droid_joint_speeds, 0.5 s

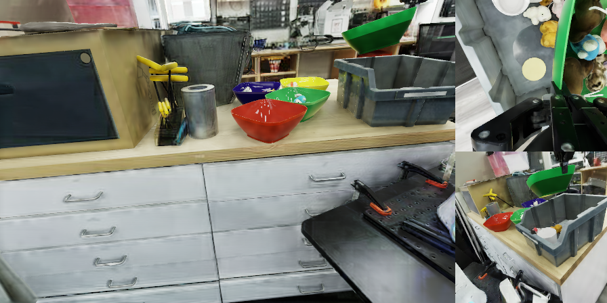R joints -21 -8 -15 -111 4 104 10, 434 -293 312, 7 9 -99, 73 68 11, 3. Camera -95 569 301, 82 -32 -47, -40 -91 -7

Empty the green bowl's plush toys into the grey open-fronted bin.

[-0.05, 0.24, -0.03, 0.33, -0.27, -0.17, -0.14, 1.00]
